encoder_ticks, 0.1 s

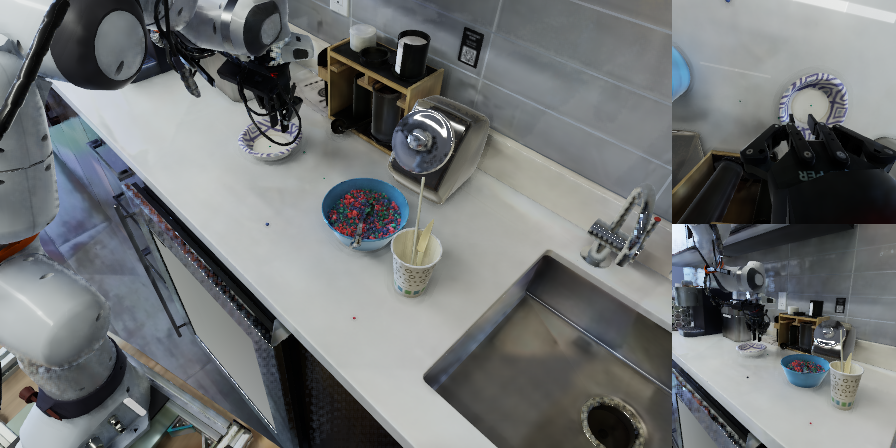R joints 2 19 6 -105 -5 126 15, 629 72 84, 0 -2 -100, 11 99 -3, 30. Camera -76 -512 741, 57 35 -74, 52 -85 0
2066,2270,2114,848,1997,3476,2217,30

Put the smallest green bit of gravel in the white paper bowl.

2007,2245,2120,802,2016,3497,2033,30
